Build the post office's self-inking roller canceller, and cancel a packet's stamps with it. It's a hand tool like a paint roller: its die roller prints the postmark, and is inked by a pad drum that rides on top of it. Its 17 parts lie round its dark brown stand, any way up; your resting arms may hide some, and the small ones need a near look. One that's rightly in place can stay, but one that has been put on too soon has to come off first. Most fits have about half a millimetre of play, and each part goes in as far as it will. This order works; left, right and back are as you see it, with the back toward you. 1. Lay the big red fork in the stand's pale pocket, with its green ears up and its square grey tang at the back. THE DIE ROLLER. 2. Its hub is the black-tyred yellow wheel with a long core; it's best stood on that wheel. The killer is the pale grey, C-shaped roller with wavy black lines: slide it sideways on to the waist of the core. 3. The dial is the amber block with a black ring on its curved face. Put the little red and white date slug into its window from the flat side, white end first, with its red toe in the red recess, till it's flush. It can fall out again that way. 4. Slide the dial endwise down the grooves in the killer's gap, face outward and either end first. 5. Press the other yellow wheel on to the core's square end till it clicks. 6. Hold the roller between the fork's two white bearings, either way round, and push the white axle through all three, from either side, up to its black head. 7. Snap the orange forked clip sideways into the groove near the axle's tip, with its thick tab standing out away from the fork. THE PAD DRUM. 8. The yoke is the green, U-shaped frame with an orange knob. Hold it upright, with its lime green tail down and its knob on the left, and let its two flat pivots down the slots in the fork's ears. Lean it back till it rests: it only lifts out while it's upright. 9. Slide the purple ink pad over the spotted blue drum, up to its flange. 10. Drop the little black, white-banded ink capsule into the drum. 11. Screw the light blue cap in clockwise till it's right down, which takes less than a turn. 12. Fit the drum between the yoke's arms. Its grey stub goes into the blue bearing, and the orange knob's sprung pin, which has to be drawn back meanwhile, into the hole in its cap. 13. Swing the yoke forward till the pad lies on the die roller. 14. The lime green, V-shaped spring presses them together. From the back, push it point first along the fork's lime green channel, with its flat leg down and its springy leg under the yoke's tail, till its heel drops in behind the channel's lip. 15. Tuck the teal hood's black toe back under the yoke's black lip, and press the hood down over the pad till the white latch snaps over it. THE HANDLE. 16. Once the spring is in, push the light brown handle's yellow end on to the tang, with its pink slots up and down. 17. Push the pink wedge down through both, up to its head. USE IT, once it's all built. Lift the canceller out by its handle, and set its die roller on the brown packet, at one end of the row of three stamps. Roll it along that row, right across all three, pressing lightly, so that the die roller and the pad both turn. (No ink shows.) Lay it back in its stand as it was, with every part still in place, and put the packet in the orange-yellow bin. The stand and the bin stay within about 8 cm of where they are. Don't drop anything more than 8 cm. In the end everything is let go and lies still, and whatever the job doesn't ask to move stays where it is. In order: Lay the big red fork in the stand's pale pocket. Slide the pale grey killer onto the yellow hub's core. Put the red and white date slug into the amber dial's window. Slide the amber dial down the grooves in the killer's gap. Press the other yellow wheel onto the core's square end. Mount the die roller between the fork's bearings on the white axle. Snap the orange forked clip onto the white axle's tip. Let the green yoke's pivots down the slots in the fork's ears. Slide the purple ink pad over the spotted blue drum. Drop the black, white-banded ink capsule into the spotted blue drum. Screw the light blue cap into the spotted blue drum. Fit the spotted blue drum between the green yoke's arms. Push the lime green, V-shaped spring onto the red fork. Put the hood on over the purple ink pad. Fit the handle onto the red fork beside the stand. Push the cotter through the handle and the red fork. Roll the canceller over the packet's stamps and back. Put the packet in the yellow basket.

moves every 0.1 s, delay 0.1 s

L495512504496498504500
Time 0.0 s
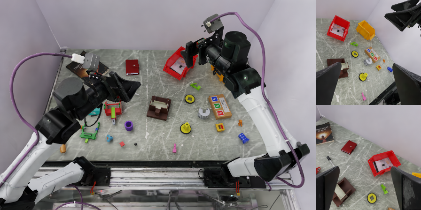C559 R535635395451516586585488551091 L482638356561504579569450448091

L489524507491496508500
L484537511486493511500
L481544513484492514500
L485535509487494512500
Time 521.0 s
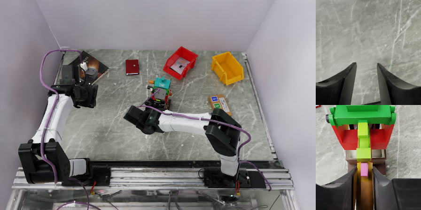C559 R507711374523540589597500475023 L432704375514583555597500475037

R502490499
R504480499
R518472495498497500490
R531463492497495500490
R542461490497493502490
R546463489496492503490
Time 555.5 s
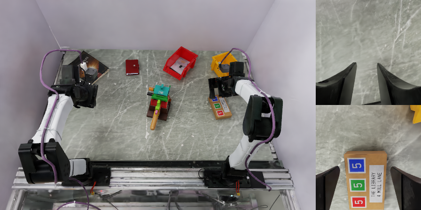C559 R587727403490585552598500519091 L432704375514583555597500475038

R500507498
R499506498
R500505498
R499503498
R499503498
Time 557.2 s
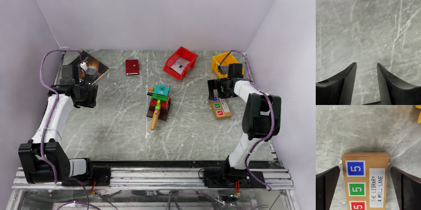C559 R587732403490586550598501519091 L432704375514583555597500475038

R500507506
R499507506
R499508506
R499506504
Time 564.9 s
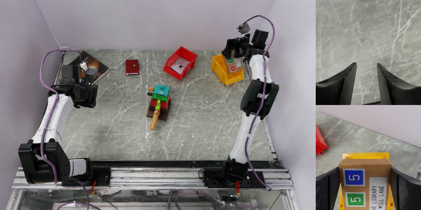C559 R603702460465545582592499539080 L432704375514583555597500475038

R498501501505498502490
R498502501505498502490
R498497501505498502490
R498493502505498502490
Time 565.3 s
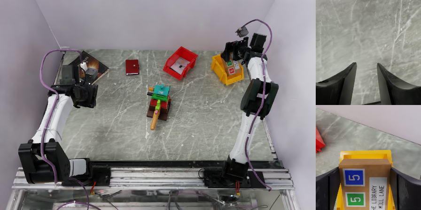C559 R603707460465546582592500539080 L432704375514583555597500475038

R498491502505498502490
R498494501505498502490
R497499500504498502490
R497501500503498502490
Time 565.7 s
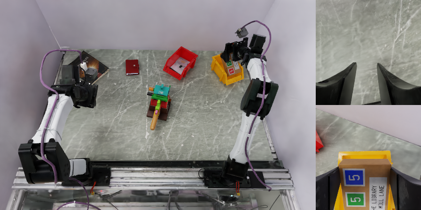C559 R603708460465545583592499539080 L432704375514583555597500475038

R498498500504498502490
R498494501504498502490
R498494501504498502490
R498492500503498502490
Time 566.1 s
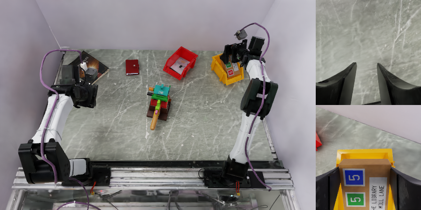C559 R603710460465544583592499539080 L432704375514583555597500475038

R498492501503498502490
R498492500503498502490
R498492500503498502490
R498493500503498502490
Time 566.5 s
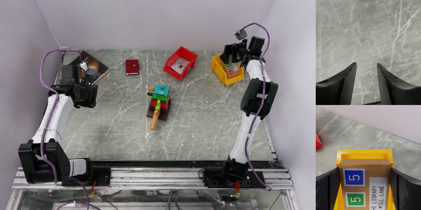C559 R603710460465543583592498540080 L432704375514583555597500475038

R498494500502498502490
R498494499
R498494500
R499495500
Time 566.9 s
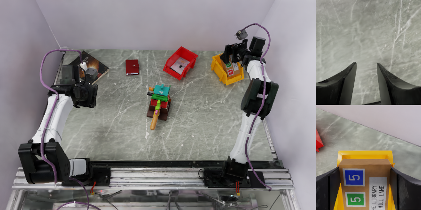C559 R603709460463542583591499541080 L432704375514583555597500475038

R499496500
R500496500
R500496500
R500497500
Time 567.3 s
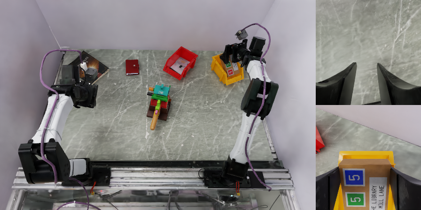C559 R603709460462541583591500541080 L432704375514583555597500475038

R500497500
R500497500
R500497500
R500497500
R500497500
R500497500
R500502499
R501508498
R501512498
R501514497
R502510499
R502505500
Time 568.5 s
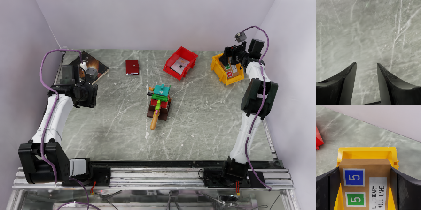C559 R602714459462542582591501541080 L432704375514583555597500475038

R503504500
R503506500
R503509499
R503509499
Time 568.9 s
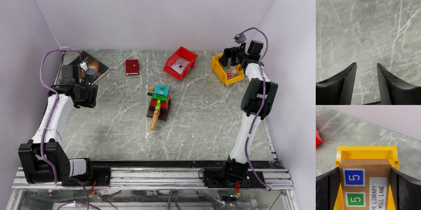C559 R602715459462542583591500541080 L432704375514583555597500475038

R503507499
R503505499
R502504499
R502503499
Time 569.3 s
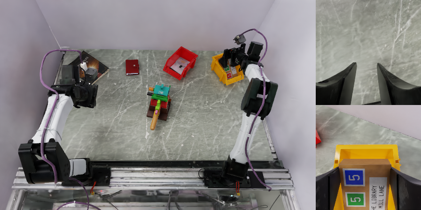C559 R603716459463541583591500541080 L432704375514583555597500475038

R502503499
R502503499
R502503499
R501502499
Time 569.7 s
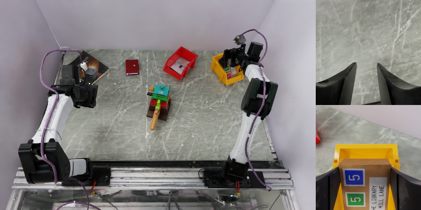C559 R603716459463541583591500541080 L432704375514583555597500475038

hold
hold
hold
hold
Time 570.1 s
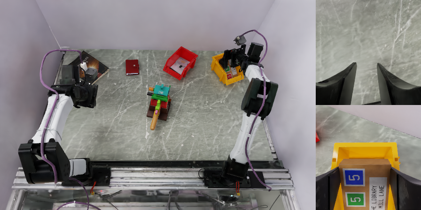C559 R603717459463541583591500541080 L432704375514583555597500475038

R499500500500500499514
R499500500500500500510
R499500500500500500510
hold
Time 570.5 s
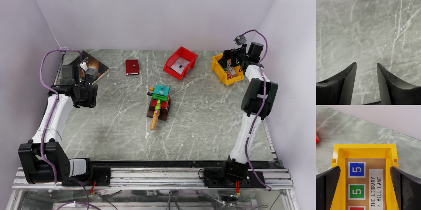C559 R603716460463540584591499541090 L432704375514583555597500475038

R499503498
R499503498
R499503498
R500503498
R500503498
R501503498
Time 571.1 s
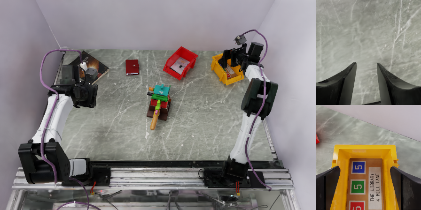C559 R603716459463540584591499541090 L432704375514583555597500475038

R500502498
hold
hold
hold
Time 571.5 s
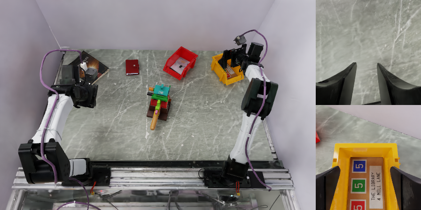C559 R603716459463541583591500541090 L432704375514583555597500475038

hold
R501502500
R501502500
R501492500
R501482500
R499471498
R497461498501499500500
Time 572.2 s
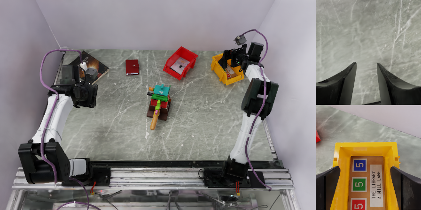C559 R603715458463543582591501541090 L432704375514583555597500475038

R489459489504496500500
R482461479505494501500
R479472475505493501500
R473483471505490502500
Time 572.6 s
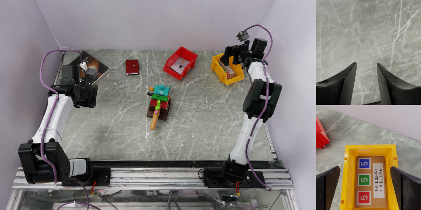C559 R601704452462542582591501542090 L432704375514583555597500475038

R469491473506488503500
R464499469505487503500
R468498478505488502500
R467493478507488502500
